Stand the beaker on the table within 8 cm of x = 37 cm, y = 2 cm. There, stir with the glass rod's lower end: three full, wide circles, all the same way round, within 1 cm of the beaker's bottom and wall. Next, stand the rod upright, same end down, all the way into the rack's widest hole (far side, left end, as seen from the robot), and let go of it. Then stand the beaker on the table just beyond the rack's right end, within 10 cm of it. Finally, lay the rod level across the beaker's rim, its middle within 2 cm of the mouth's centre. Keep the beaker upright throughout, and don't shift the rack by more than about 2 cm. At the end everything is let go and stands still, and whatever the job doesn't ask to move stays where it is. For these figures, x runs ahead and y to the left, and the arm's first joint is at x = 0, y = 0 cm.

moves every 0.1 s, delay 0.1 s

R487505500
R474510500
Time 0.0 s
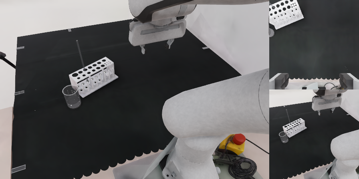C545 R523607406500600499593500536078e563521299

R450518500500500500493
R432527501499500500493
R419535502498500500495
R414539504497501500500
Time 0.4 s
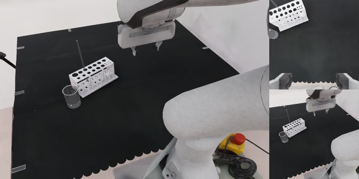C545 R509611405500600503593499537070e561519305

R412540507496501500492
R412540508496501500500
R411540509496501501494
R410540508496502501500
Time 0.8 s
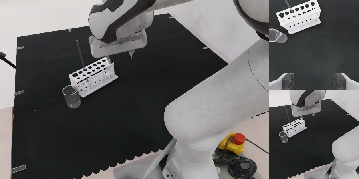C545 R484620404501600503593498537060e551515321

R410540507496502501493
R411540507496501500500
R412540509497500499493
R412541509
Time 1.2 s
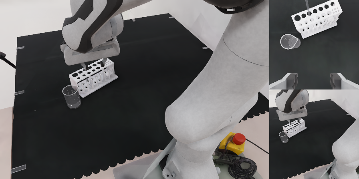C545 R459628404500600501593500537050e538517339

R413545509499501500493
R414548509
R423550508499501500495
R433551508
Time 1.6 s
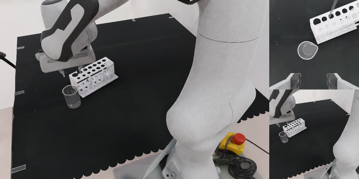C545 R436639404500600501593500537041e524524355

R452548509
R467543510
R482531510
R490519508
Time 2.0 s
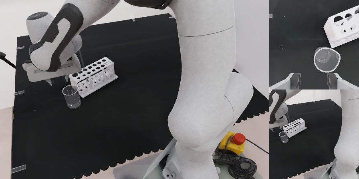C545 R425650404500600498593501536041e514532364

R494509507
R496505505
R496504504
R497505503
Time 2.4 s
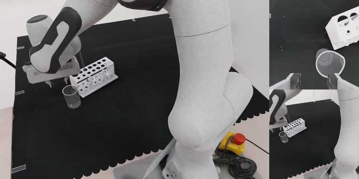C545 R424651405500600499593501536041e512534365

R498505503
R498505502
R498505502
R498503501
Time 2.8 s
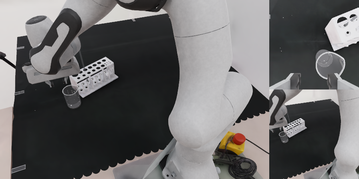C545 R423652406500600500593500536041e512534365

R499502501
hold
hold
hold
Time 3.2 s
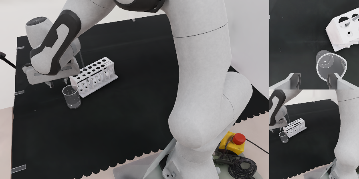C545 R423653406500600500593500536041e511535366

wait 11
R504509500
R506519500
R507528500
R507536499
R504538499
R502537499
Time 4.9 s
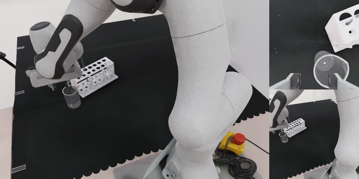C545 R425660407500600500593500536041e510537368

R500533499
R499529499
R498519500500500500495
R497512501500500500495
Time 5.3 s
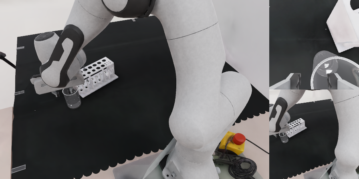C545 R426668406500600500593500537037e507541370

R497506502500500500494
R497503503
R497503503
R497503503
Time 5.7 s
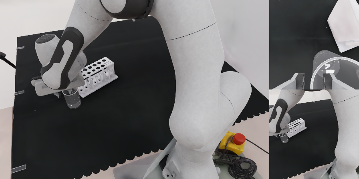C545 R426669406500600500593500537029e506542370

R497504502
R498504502
R498503501
R499502500500500500495
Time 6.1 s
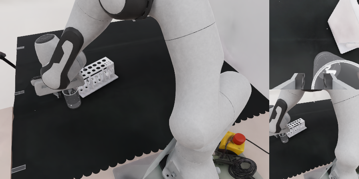C545 R425670406500600500593500537029e506542371

R500500500500500500495
R500499500500500500490
R501499500500500500490
R501499500500500500490
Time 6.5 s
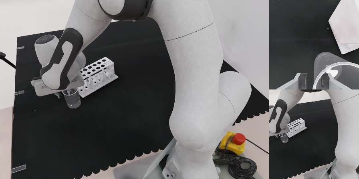C545 R425670406500600500593500537005e506543371

R501499500500500500495
R501499499500500500495
hold
R501500498
